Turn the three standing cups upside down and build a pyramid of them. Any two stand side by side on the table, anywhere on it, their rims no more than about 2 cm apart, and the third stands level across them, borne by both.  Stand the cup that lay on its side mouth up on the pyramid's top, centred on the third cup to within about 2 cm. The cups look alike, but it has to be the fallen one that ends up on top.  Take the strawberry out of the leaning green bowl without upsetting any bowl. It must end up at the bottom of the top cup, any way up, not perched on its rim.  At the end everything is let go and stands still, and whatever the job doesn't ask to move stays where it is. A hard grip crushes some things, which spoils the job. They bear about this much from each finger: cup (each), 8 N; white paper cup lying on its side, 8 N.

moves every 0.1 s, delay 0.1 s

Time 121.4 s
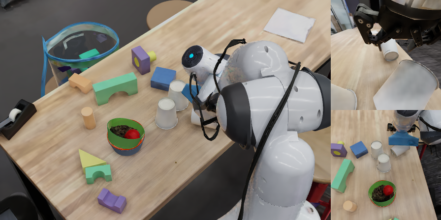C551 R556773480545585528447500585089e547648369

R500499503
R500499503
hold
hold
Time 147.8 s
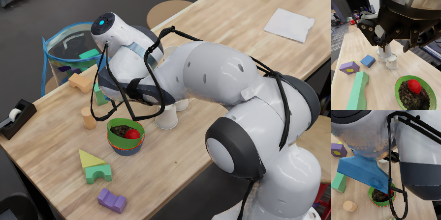C551 R489741462530593520478487597061e539646357

R494515474488510520500
R494515474488511520500
R494515473488511521500
R494514473489510521500
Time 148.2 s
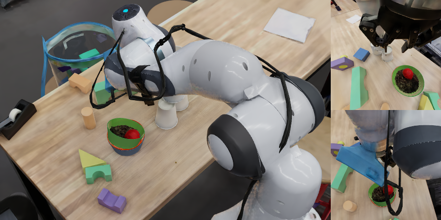C551 R486746459511599506492495600056e540646357

R494514473489510521500
R494514472489510521500
R493514472489511521500
R493513472489511521500
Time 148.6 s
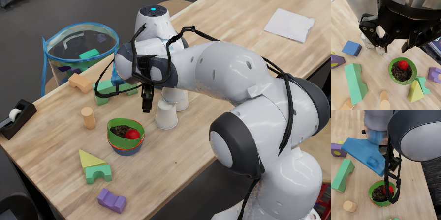C551 R483750455488599495504506600056e541645357

R493513472489511521500
R493513474491510519500
R494512476493508516500
R494510478494506513500
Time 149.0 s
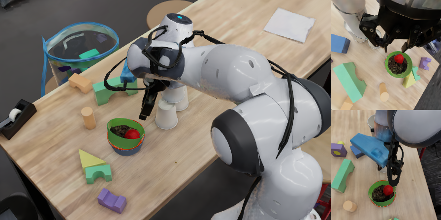C551 R480755451467594487513518597056e542645357

R495506480496504510500
R495505482497503507500
R495505484498502505500
R494506484498501505500
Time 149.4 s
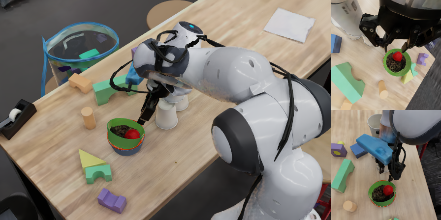C551 R479758449459590486516523596056e543645357

R493507484498501505500
R493507485498501504500
R494505486498500503500
R494503487498500503500
